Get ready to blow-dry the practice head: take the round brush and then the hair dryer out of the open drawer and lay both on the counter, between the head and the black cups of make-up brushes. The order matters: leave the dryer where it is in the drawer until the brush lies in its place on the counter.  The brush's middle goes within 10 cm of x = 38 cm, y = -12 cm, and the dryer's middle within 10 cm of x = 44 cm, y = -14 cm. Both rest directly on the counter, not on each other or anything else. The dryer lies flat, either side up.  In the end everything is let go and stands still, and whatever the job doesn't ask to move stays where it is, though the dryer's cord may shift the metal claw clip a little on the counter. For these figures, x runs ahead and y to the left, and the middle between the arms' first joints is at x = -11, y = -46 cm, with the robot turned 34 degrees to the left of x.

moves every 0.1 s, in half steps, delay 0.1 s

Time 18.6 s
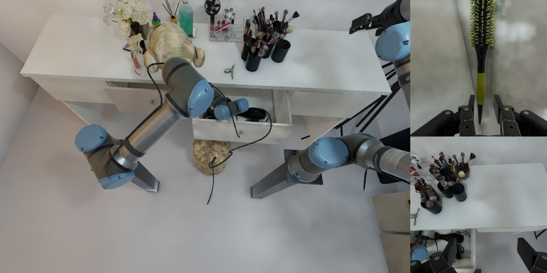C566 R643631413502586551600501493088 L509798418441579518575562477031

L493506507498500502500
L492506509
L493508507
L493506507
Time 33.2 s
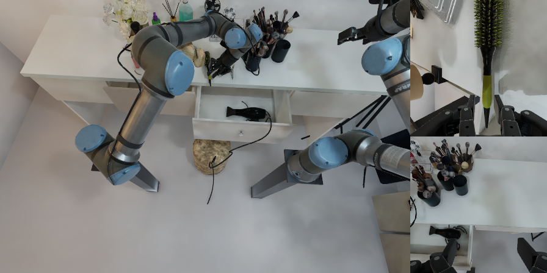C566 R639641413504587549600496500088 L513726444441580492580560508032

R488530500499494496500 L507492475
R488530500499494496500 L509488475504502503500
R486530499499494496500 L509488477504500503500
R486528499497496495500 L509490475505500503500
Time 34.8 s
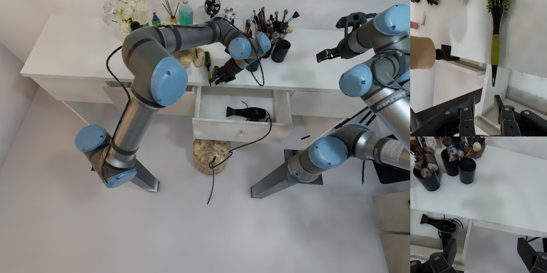C566 R631662413507589546598485513088 L516718426440580501579560512032

R486530499497494495500 L487486475505502497500
R488528500497494495500 L489484475
R488530498497494495500 L489484475503500496500
R488530500499494496500 L489484475505502497500
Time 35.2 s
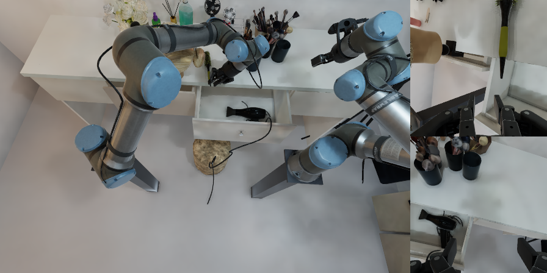C566 R628667413508589545597483518088 L513715422441581503580558512032

R490526500499496496500 L488486477
R490526500499496496500 L486488479503502496500
R488526500497496495500 L482488480
R488532498497494495500 L480486479503502496500
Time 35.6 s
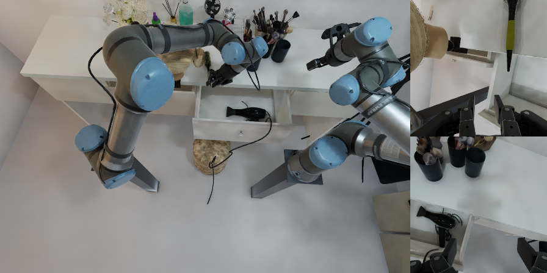C566 R626672413509589544596480521088 L511712418443582505582556513032

R488530500499494496500 L479486481
R488530500499494496500 L479486481503502496500
R488528500499494496500 L477488481503502496500
R488528500496494497500 L477486481
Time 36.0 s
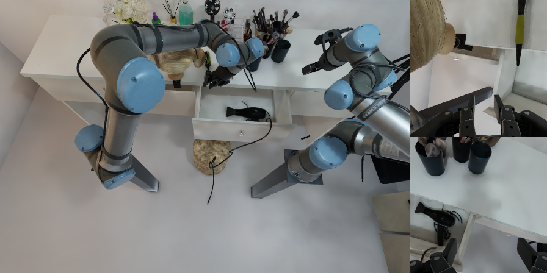C566 R624678413510590543594478524088 L507710414444583507583555513032

R488526500496494497500 L481488484503502496500
R488528500496496497500 L481486484
R488528500499496496500 L479488483503502496500
R488530500499496496500 L477486483501502496500
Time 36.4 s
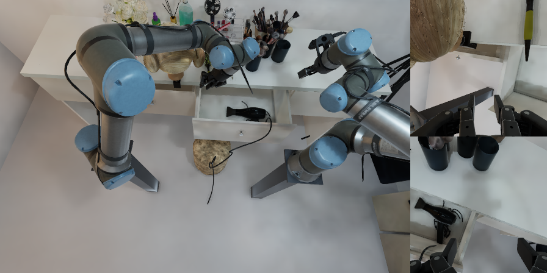C566 R622683412510590542593476528088 L503707411446584509584553513032

R488528500497494495500 L477486483503504496500
R488530500497494495500 L479486483501502496500
R488530500497494495500 L479486483503502496500
R488530500499494496500 L479486483501502496500
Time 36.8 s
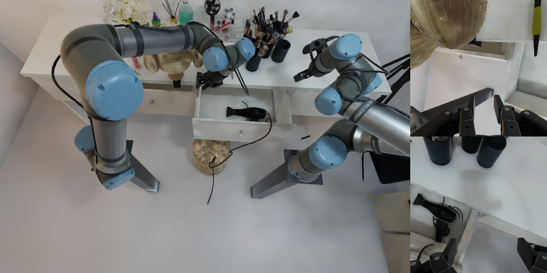C566 R620688412512590541591474532088 L499705408448585510585551512032

R490526500497494495500 L479486483503502496500
R490526500499494496500 L479486483503502496500
R488528500496494497500 L479486483
R488530500498494498500 L477486483503504496500
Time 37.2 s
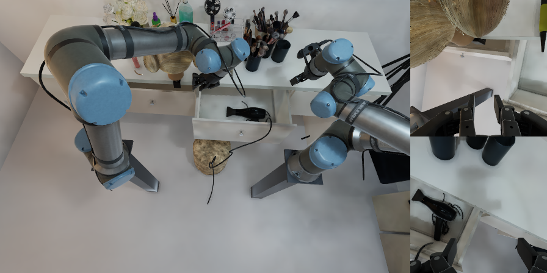C566 R618693412513590541589472535088 L495702405450586512587548512032

R488530500497494495500 L477486485
R488530498497494495500 L477486485503504496500
R488530500497494495500 L477486483
R488530500496496497500 L477486483501502496500
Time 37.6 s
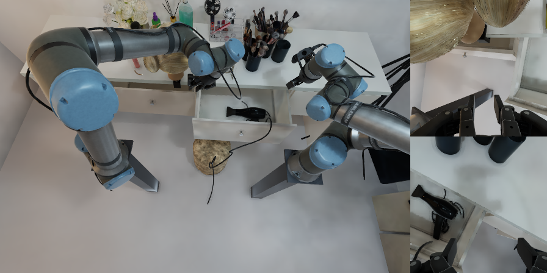C566 R616698412513591540587470539088 L491699402452587514588547511032

R488526500496496497500 L479486485501502496500
R488526500497496495500 L480488486
R488528498499494496500 L479488485503502496500
R488532500499494496500 L479488485
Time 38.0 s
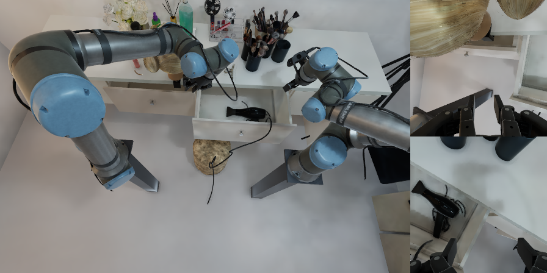C566 R614703412514591538586469542088 L487697399454588515589545510032

R488530500496494497500 L477486485503502496500
R488530500497494495500 L479486485503502496500
R486532497497494495500 L477486483
R488532498497494495500 L479486485503502496500
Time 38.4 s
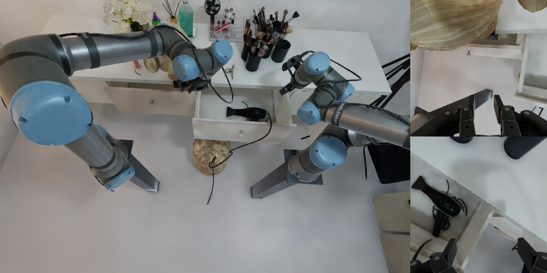C566 R611709412515591538583467546088 L482694396457589517590542510032

R490524500496494497500 L482490488
R490524498498494498500 L484490490501502496500
R488526498498494498500 L484492489
R488532498497494495500 L482490488500502498500
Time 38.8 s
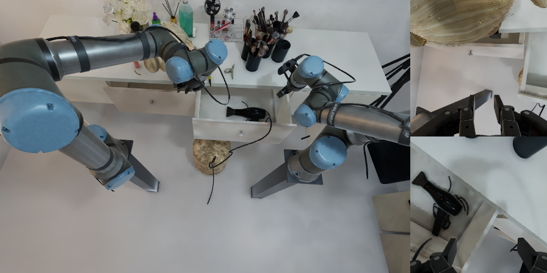C566 R610714412516592537580466549088 L479692394459589518591540509032

R488530500497494495500 L482490488502502498500
R488532500497494495500 L482490488
R488530500497494495500 L482490488503502496500
R488532498497494495500 L482490488
